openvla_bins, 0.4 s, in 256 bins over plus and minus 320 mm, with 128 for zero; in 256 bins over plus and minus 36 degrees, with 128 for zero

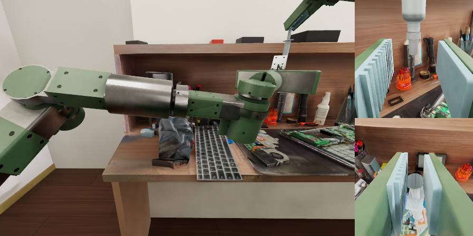R 302 -249 403, -12 26 96, 99 1 12, 12. L 297 -118 442, 63 -25 73, 78 19 -60, 31. Camera 272, -1 -95 -33

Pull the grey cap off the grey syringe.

128 128 128 128 128 128 0 118 128 125 117 128 124 87
